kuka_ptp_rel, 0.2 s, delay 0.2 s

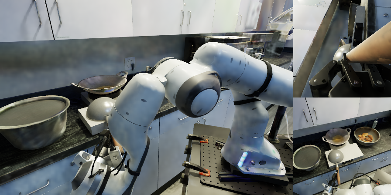R joints 40 69 -8 -81 -67 73 53, 572 62 52, 14 -97 19, -7 -20 -98, 37. Camera 226 611 505, 27 -87 -40, -96 -29 -1

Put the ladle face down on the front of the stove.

PTP_REL {A1 -0.02, A2 -0.23, A3 0.08, A4 -0.42, A5 -0.14, A6 0.32, A7 0.10}
GRIP(53.6)
